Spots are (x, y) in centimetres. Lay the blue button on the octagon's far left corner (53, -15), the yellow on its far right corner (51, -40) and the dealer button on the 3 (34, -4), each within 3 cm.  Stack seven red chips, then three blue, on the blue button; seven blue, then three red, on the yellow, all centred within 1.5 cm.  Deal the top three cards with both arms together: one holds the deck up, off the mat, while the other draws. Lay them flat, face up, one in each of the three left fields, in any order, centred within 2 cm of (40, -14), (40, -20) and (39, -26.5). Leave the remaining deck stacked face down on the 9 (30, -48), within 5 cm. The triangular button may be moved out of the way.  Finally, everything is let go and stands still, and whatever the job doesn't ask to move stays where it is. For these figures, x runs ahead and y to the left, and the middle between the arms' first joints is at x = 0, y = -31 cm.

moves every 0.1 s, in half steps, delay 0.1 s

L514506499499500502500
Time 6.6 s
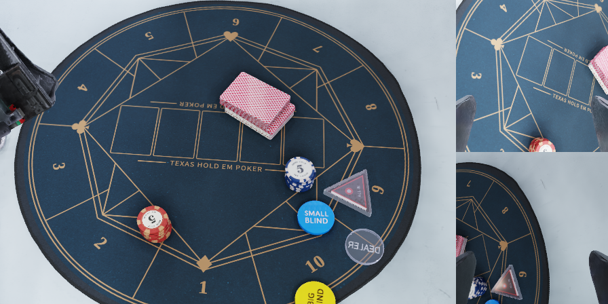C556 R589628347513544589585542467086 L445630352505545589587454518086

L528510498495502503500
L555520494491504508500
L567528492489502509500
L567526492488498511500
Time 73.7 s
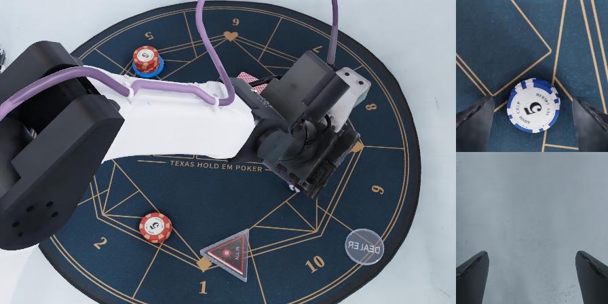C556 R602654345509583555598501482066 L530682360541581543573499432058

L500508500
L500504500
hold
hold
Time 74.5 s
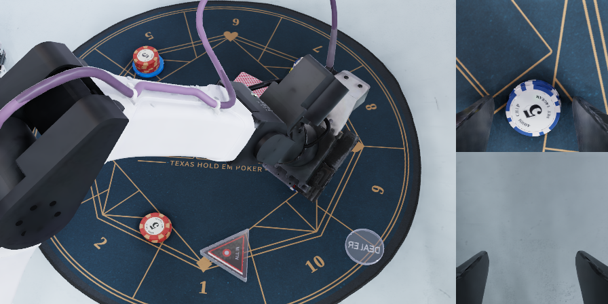C556 R602654345509583555598501482066 L530683359541581543573499432058

hold
L500500500500500500460
L500500500500500500460
L500500500500500500460
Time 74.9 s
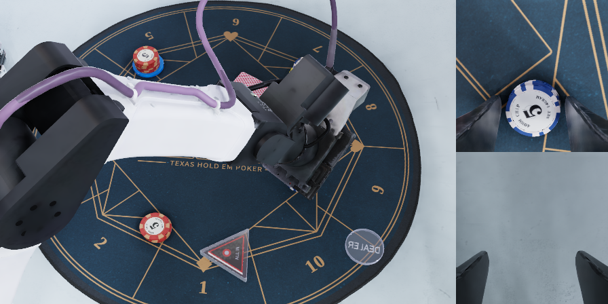C556 R602654345509583555598501482066 L530683360541580543573499432043

L500500500500500500461
L500500500500500500461
L499500502500500500461
R483502501500496500500 L500492503
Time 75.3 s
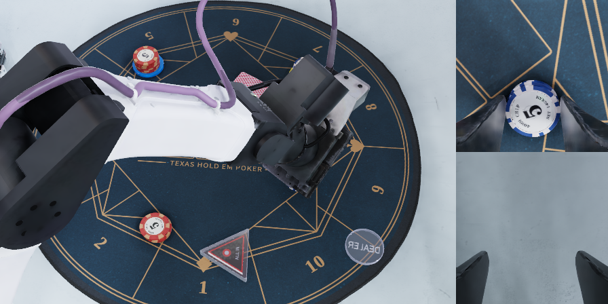C556 R602654345509583555598501482066 L530684359541580543573499432039

R467502501500492500500 L500486503501500498490
R440504499500486500500 L505470504504500495490
R419504499500482500500 L506454505507500492490
R410502497503480500500 L508440507509500489490
R413500497504482498500 L504422514510498488490
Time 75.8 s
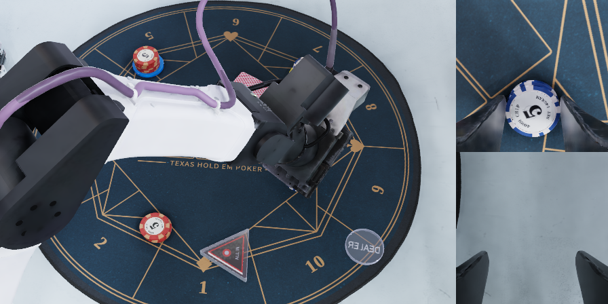C556 R592656345503584554600502492066 L530684359541581543573499432039

R416500496504484498500 L500402521512496484490
R415498498504486498500 L496388529514496480490
R439498500504492498500 L498398524513496482490
R439500500504492498500 L475418539510492488490
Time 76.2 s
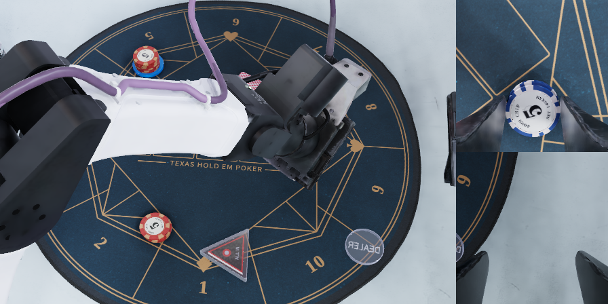C556 R577657344495584554600502506066 L530677361544577545573498432039

R438502502503492497500 L454440550505490494490
R419506502503486497500 L438452560503486497490
R435506502501490498500 L447454549503490497490
R437500506503492500500 L448450548504490498490
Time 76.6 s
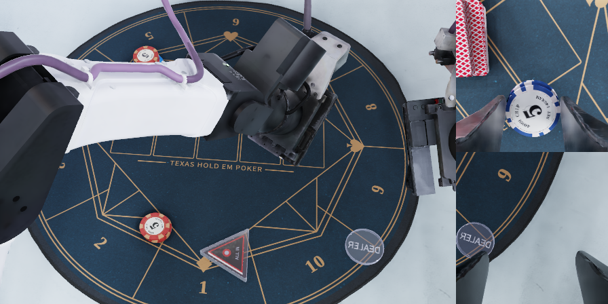C556 R565658343490584553599502517066 L524674368542576549578497437039

R434496509506490500500 L452446546504494498490
R416494509506486500500 L446444554504492498490
R430488514507488501500 L455440549505494497490
R428480520511490502500 L452436559507492495490
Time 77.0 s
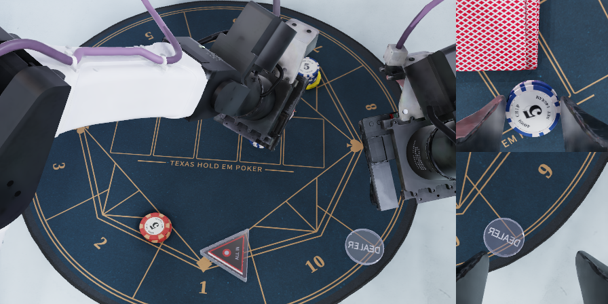C556 R554661341485586549597502526066 L515675373537579549582497443039

R424476521513490503500 L455436559507494495490
R406478520511484502500 L448438564507492495490
R422480520510488503500 L459442554508494497490
R423482519509490502500 L453448555507494498490
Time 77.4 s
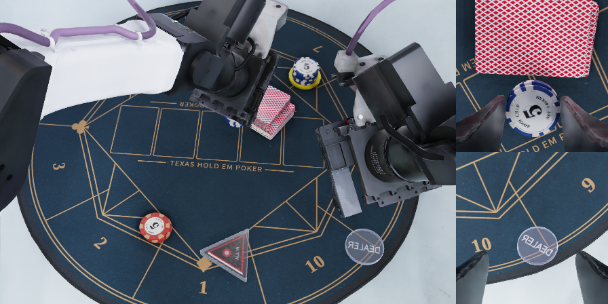C556 R542662341480586548593502536066 L507672381533579551586497449039

R421482519510488503500 L454452553506494500490
R403482517510484503500 L447452562504492501490
R420480516509486505500 L456458554504494501490
R420480516509488505495 L449470554502494501490
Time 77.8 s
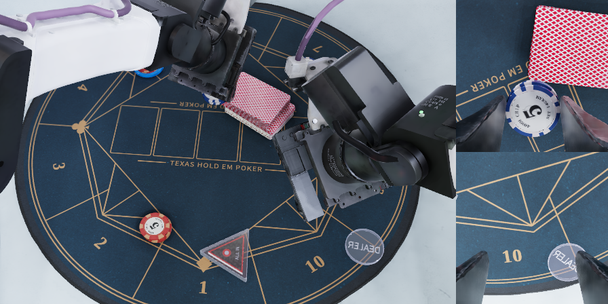C556 R531663341476586546589502545066 L499668389530578554589498454039

R416480515509486505495 L447484549497494503490
R397482512509482505500 L440486554496492505490
R414484511507484504500 L451484548499494504490
R417484511507484504500 L448480548499494504490
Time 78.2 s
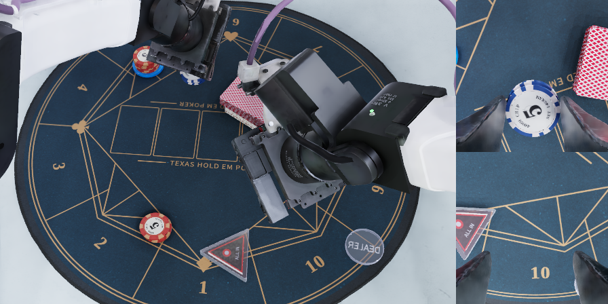C556 R519664342471585544585502553062 L491668397526579555592498460039

R414482511506482505500 L447478547499494504490
R397482509506478505500 L441476557499492504490
R412486504506480505500 L448480548500494503490
R412488501505478504500 L445484545499494504490
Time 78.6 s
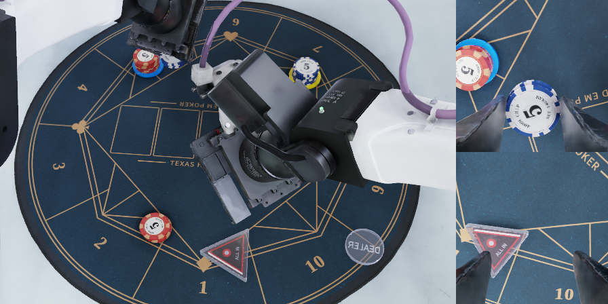C556 R507665343468585542581502559062 L483667405521580556594499465039

R412486501505476504500 L448488542497494503490
R395484502505474504500 L445488548497494503490
R415488498505476504500 L455486540
R419492493503476503500 L465498525500498503490
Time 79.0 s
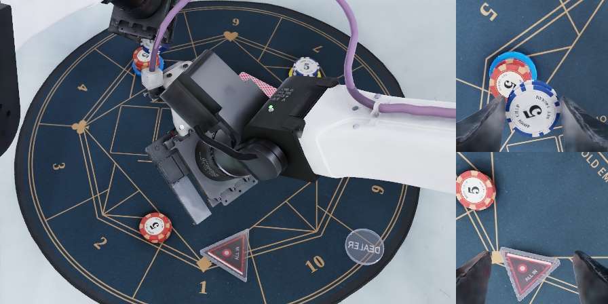C556 R495665343462584539575503566062 L476668411517581556596500471039

R423494494503476500500 L482506511
R415490498503478503500 L495512506
R424494493503478500500 L498516506
R452494488501484498500 L498514506
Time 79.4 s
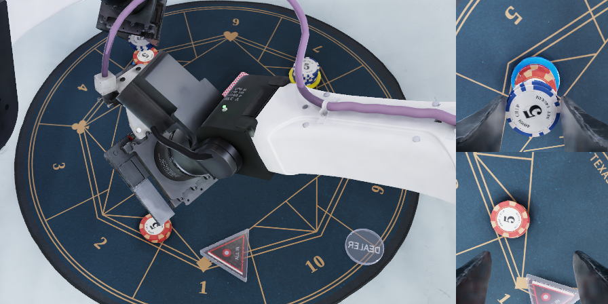C556 R484666344458583537569503572062 L472669414515582556596500473039

R471502491501488498500 L498510506
R481506492501490498500 L500504506
R481512494501492498500 L500500506
R480514493500492500500 L500500506
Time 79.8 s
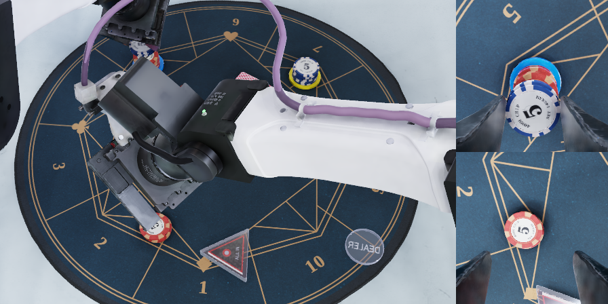C556 R480668343457584534565503576062 L472672413515582555596500473039

R478514495502492501500 L500498506
R475508495503492503500 L500500506
R477502496505492504500
R481506494503494503500
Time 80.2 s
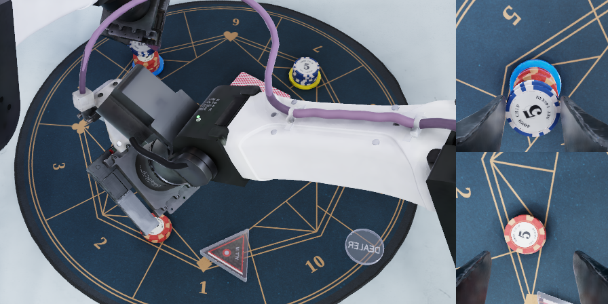C556 R479671343457584533564503576062 L472672414515582556596500473039

R484512494502494501500
R488512492
R491512492
R492508491
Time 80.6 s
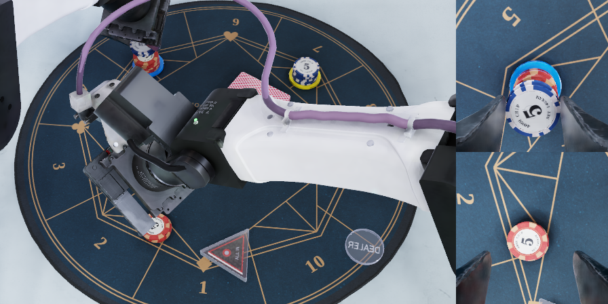C556 R477672343456583533564503577062 L472672414516582556596501472039

R492504491
R494504492
R494504492
R494504492
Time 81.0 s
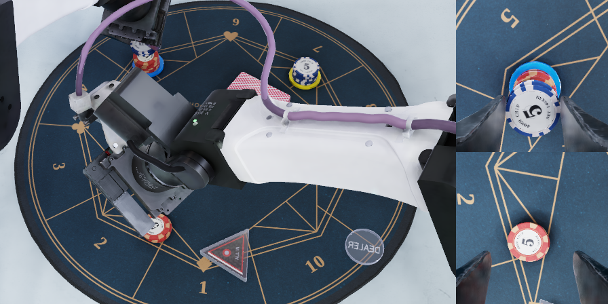C556 R477672343456583533564503577062 L472672414516581556596501471039

R495504493
R497502497
hold
hold
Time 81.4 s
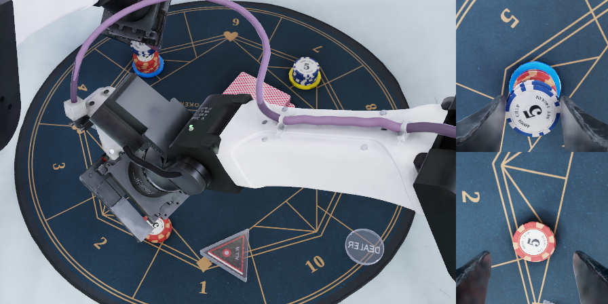C556 R476673342456584532562503578062 L472672414516581556596501471039

hold
R500508503
R500518503503502503500
R500534500
R501546498504500501500
R499540502
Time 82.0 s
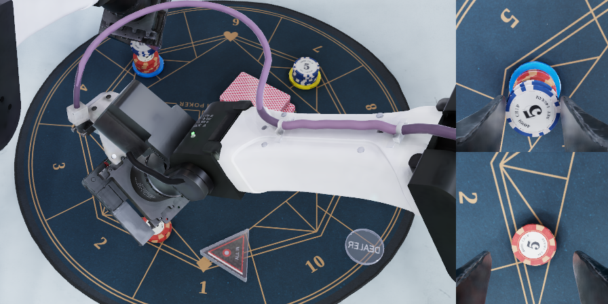C556 R476675342455583533562503579062 L472672414516581556596501471039

R496534502506500502500 L500502500
R495524503507502504500 L501506498
R496514505507502504500 L501506498
R496510505506502502500 L500512497
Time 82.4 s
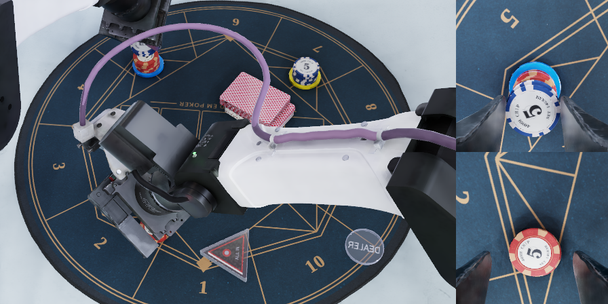C556 R477681341455583533561502579062 L472673414516581556596501471039

R498506509 L498514499
R499506507 L500518500501498498490
R503506505 L502512501
R505508504 L502512501
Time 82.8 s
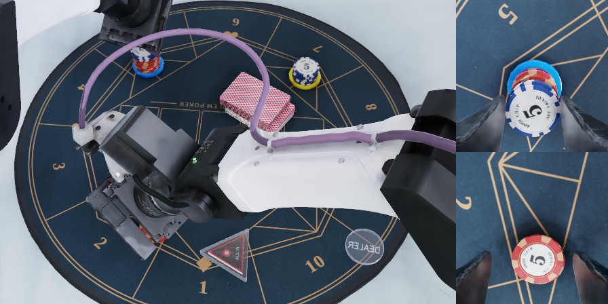C556 R476682341453582533561503579062 L472675413516582555596501471039

R506510505 L503510503
R505510504 L502510501
R507508504 L502506501
R507506504 L500504500
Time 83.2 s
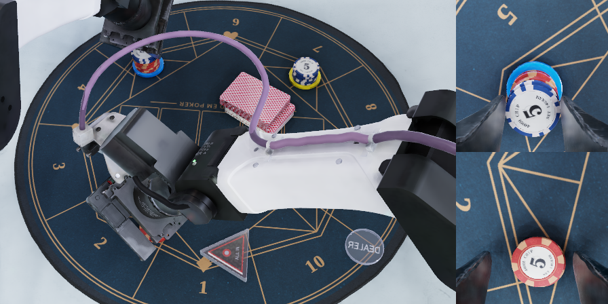C556 R476683341453582533561503579062 L472676413517581556596501471039

R507504504 L500506500
R506502505 L500506500
R505502504 L500504500
R505502504
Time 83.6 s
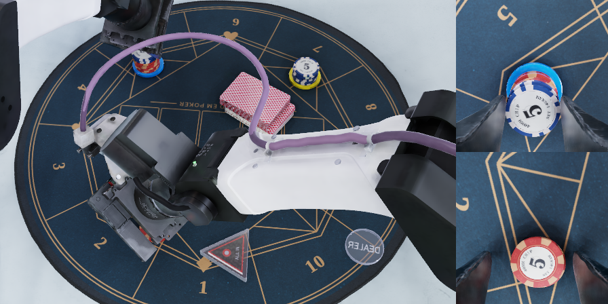C556 R476684341453582534561502579062 L472676414517581556596501471039

R503500503
hold
hold
hold
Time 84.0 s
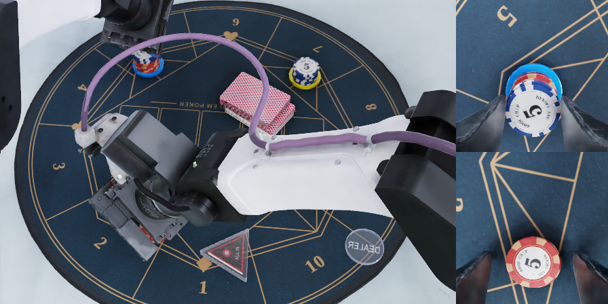C556 R476684342454582535562501579062 L472676414517581556596500471039

hold
hold
hold
R500500500500500500460 L501502498500500500519
R500500500500500500460 L501502498500500500519
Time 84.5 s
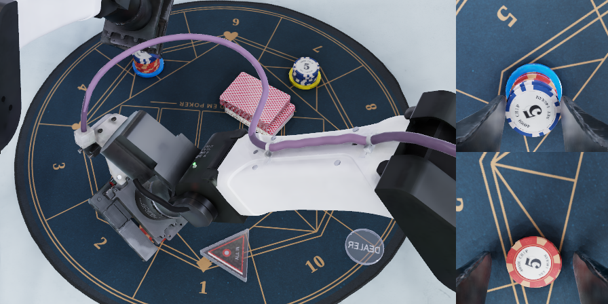C556 R476684342454582535562501579056 L472676414517581557596500471039

R500500500500500500460 L498502499500500500518
R500500500500500500461
R500500500500500500461
R500500500500500500461
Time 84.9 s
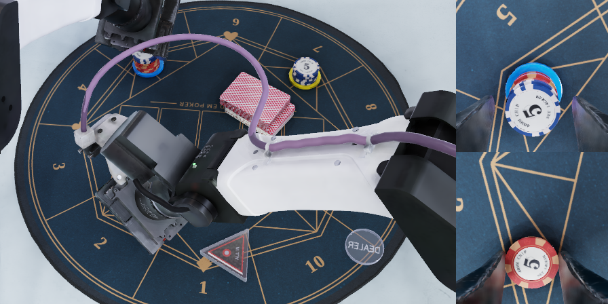C556 R476684342454582535562501579039 L472677414517581556596500471057

hold
R500492500 L500484500
R499484502500500503490 L500472500
R495458503503500508490 L498434499
R490430505507500514490 L498398496
R496410517508502518490 L481386479503498500500
R502390528511504520490 L467390456504494498500
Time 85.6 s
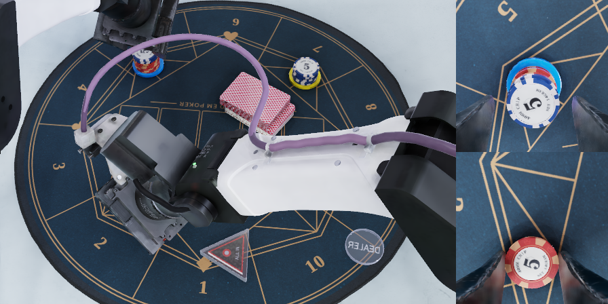C556 R476683342454581535562501579039 L472673413516582555596500471057

R506380536512506523490 L451404434501492498500
R527402552508510518490 L440420425501490498505
R549430569502514510490 L436436427503488500500
R566456580499516504490 L435454423503488500500
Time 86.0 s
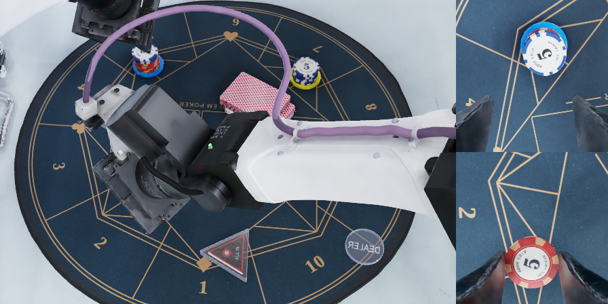C556 R477672346449576540564502577039 L466664404515582555597500474060

R555468558499512502490 L452460445504490498500
R551464554497510503490 L454456452507490498500
R548462552497508503490 L453452454510490498500
R556460561497510503490 L444456436508490499500
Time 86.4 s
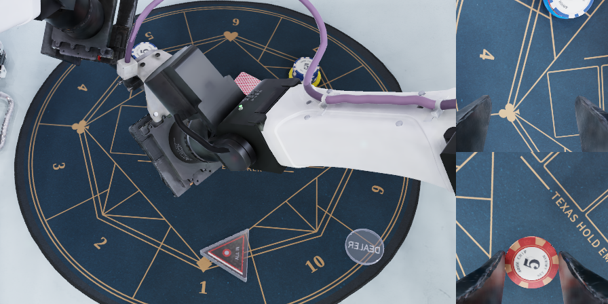C556 R486672356454577544571502570039 L458663394512584553598499479062

R545456555499508504490 L455454451508492499500
R546452563500510506490 L454452455511492499505
R542448565500510506490 L452458451508492499505
R544448575502510507490 L442470432504490501500
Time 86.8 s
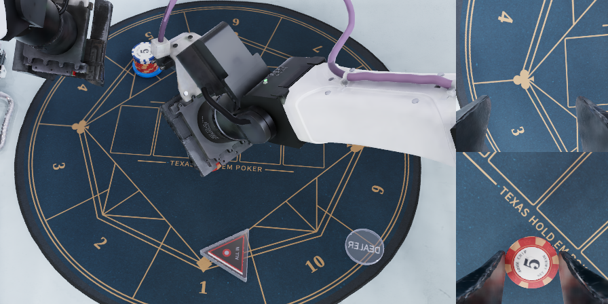C556 R496672364460580545576501565039 L451660385510584554599499483065

R533452560502506507490 L453468447506492500500
R543464563499508504490 L456466447506494500500
R546472563496510502490 L457470442503494500500
R552474571496512502490 L449476430500494500500
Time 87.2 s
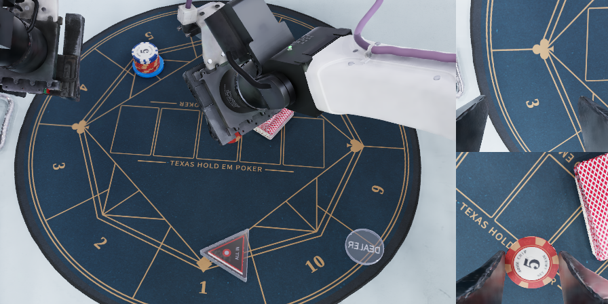C556 R503669373462579548580502560039 L444658377507583556599499489066

R541480559496508502490 L460476442
R548484557494508500490 L472478455
R550484559494508500490 L483484464499502502500
R554482570496510502490 L483490464
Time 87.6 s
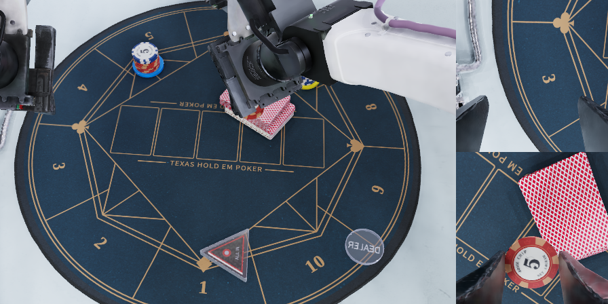C556 R510668383466580550584502554039 L438656369505582557600499493066

R542482555496508502490 L485490469
R550482559496510502490 L490486478
R550482559494510500490 L496486486
R556480569494512500490 L498488487
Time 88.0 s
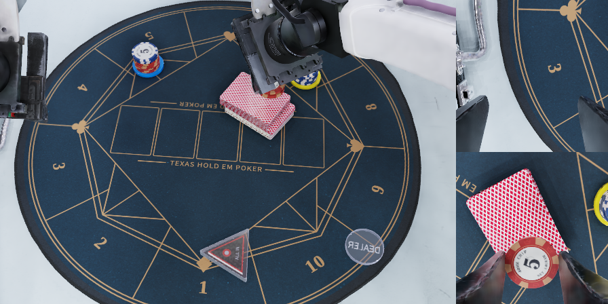C556 R518668392470581551588502548039 L436656367504583556600499494066

R544482553496508502490 L499488489
R552486553494510500490 L499488489
R552488547494508500490 L498490490
R547486553496508502490 L498492493
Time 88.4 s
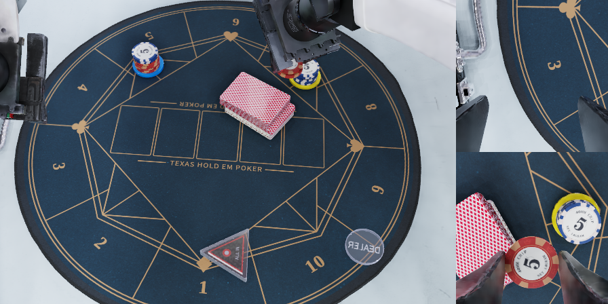C556 R526667401475582552591501542039 L436655366505583555600499493066

R542488546496508502490 L498498496
R534488531496506502490
R523496520
R513502509
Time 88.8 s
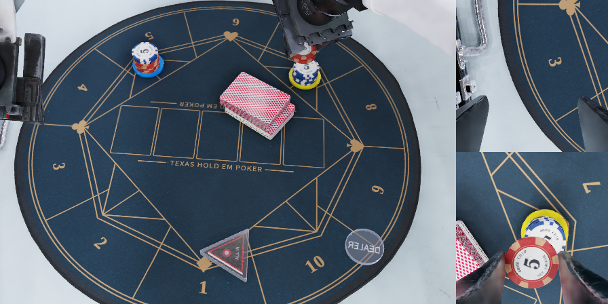C556 R531668407478583552593501538039 L436654365505583556600499492066

R511506509
R509508511
R508514512
R510516513500500503490
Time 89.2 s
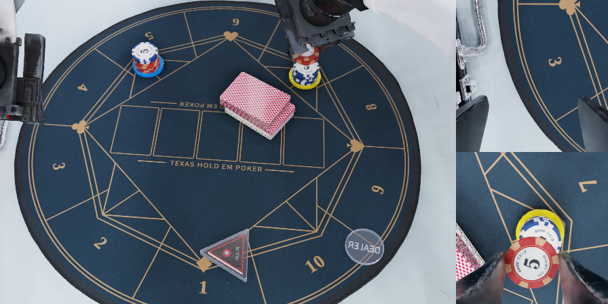C556 R532669408478583551593501537039 L436654365505583555600499492066

R508518512
R508518509
R508512509
R508504509
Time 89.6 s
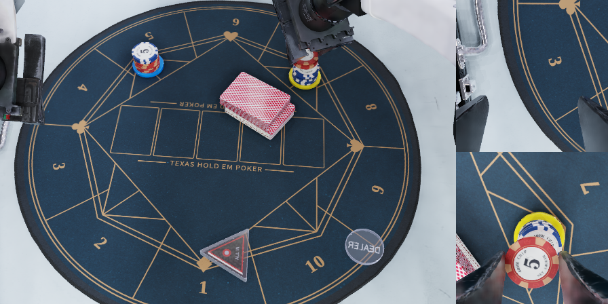C556 R532672408479584551593501537039 L436654365505583555600499492066

R506498511
R508498509
R508498509
R506498508
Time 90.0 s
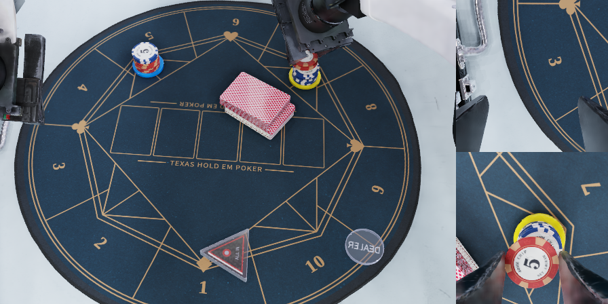C556 R532673408479583551593501537039 L436654365505583555600499492066

R508498507
R505500504
R499500502
R496500499
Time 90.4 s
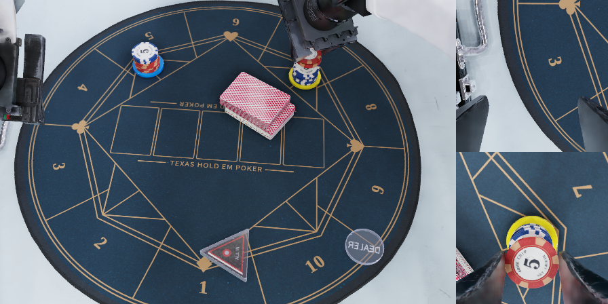C556 R534673409478583551593502537039 L436654365505583555600499492066

R496500499
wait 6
R500502500
R500506500
R500512500
R500518500
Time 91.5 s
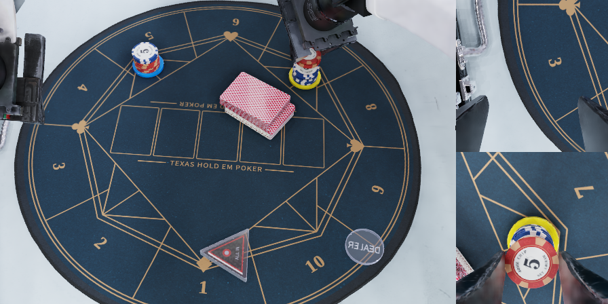C556 R533673409477583551593502537039 L436654365505583556600499492066

R501524498499500502490
R501522498
R501518498
R498514499
